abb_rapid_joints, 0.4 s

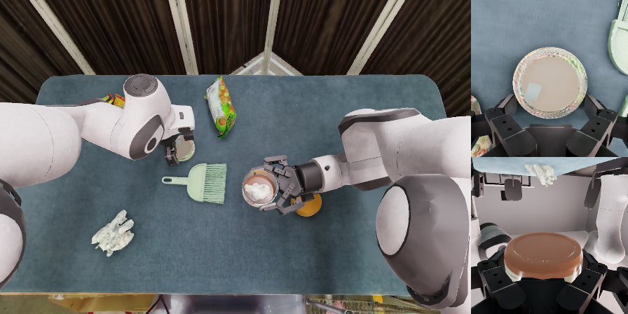R joints -10 37 -4 -122 66 73 -27, 414 -100 160, -26 96 10, -97 -26 0, 81. L joints 10 38 -19 -114 22 148 11, 590 145 9, -1 -1 -100, -98 -18 1, 85. Camera 228 -46 826, 38 0 -93, -1 -100 0
T_ROB_R: MoveAbsJ [-9.6,37.3,-3.9,-122.4,66.2,72.9,-27.4], vmax, fine, tool0;
T_ROB_R: g_MoveTo 81.3;
T_ROB_L: MoveAbsJ [10.1,37.6,-19.4,-114.1,21.5,148.0,10.7], vmax, fine, tool0;
T_ROB_L: g_MoveTo 84.9;

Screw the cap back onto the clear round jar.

T_ROB_R: g_MoveTo 41.6;
T_ROB_L: MoveAbsJ [7.6,38.5,-19.3,-112.1,21.5,146.9,8.7], vmax, fine, tool0;
T_ROB_L: g_MoveTo 85.0;
